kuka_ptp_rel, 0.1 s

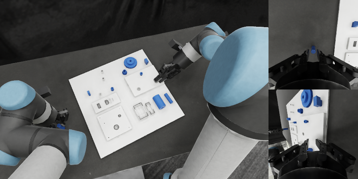R joints -210 -63 108 -99 -56 -53, 509 -231 44, -14 73 -67, 13 -66 -74, 26. L joints -203 -87 132 -136 -90 -33, 423 216 65, 1 0 -100, 18 -98 0, 27. Camera 161 -8 774, 41 -13 -90, -28 -96 0

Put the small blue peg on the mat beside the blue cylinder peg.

R: GRIP(26.2)
L: PTP_REL {A1 0.02, A2 -0.04, A3 -0.05, A4 0.09, A5 0.00, A6 0.03}
L: GRIP(27.0)
